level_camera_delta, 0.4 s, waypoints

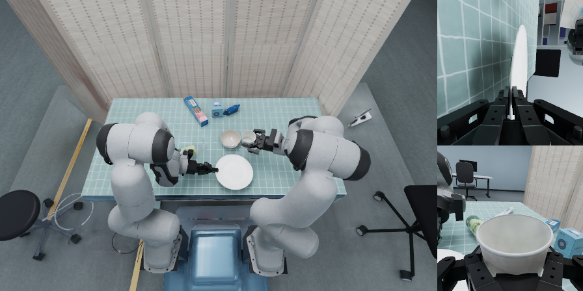R 143 1016 639, -92 18 35, 33 -11 94, 60. L -17 1111 500, 93 36 2, 36 -93 1, 3. Camera 1188, 0 86 51, 100 0 0

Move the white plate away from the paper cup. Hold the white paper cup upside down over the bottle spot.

R511430437528473499501 L588502561500500500497
